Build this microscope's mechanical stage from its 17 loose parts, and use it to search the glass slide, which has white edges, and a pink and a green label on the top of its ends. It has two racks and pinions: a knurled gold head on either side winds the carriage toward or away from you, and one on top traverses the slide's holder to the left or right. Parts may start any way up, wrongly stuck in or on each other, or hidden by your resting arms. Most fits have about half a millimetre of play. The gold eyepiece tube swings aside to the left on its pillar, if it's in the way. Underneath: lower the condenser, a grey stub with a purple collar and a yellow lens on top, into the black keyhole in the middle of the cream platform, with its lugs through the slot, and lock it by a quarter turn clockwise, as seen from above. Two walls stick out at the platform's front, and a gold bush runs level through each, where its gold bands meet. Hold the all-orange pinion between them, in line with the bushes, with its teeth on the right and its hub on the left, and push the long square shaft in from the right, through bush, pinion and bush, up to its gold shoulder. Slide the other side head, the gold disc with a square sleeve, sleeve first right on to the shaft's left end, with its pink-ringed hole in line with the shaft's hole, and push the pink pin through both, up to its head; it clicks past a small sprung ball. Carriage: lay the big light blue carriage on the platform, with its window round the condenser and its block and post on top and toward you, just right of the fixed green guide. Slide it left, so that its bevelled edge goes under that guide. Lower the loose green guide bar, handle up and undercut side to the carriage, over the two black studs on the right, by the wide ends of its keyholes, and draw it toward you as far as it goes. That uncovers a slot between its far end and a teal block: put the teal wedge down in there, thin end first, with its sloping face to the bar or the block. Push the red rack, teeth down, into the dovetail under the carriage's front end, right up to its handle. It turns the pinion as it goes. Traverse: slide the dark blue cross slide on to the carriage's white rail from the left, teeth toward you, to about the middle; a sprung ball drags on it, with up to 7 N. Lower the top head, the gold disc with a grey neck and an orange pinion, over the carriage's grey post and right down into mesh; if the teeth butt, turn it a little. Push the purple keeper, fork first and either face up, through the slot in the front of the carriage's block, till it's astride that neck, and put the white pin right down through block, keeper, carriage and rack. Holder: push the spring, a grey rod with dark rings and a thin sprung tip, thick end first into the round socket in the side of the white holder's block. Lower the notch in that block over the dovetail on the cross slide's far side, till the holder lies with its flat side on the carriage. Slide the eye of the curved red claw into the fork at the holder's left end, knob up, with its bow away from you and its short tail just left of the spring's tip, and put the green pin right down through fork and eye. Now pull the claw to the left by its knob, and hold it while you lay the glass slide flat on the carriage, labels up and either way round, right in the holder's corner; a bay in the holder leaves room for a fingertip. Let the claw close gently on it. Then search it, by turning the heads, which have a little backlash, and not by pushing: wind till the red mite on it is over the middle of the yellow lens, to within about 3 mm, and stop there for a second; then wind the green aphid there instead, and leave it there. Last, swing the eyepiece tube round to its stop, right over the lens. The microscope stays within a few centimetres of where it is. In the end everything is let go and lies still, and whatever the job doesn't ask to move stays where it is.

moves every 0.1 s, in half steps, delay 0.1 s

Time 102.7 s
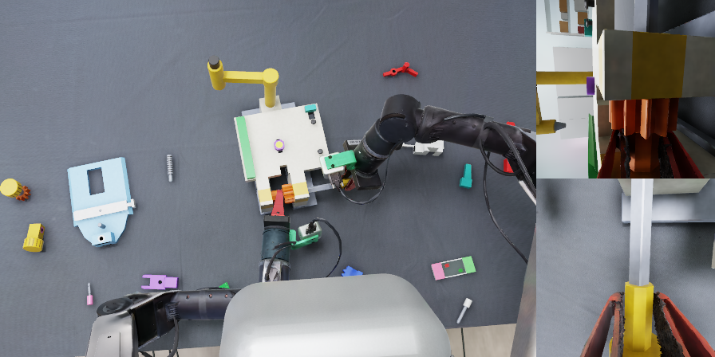C576 R542744309474594477481518596018 L507747304508523597504597476022

R488502499
R486502499
R486502499
R486502499
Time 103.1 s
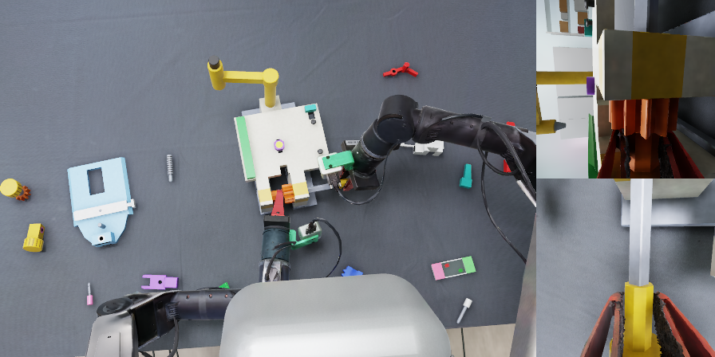C576 R541744308474594477481518597018 L507747304508523597504597476022

R488502499
R490502499
R488502499
R488502499
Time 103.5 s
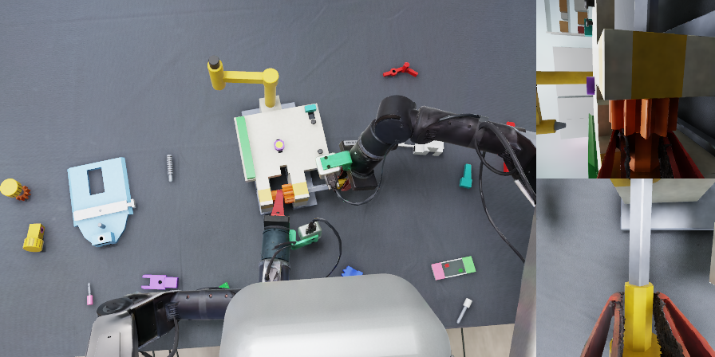C576 R540745308474594477481518597018 L507747304508523597504597476022

R486502499
R486502499
R486502499
R486502499
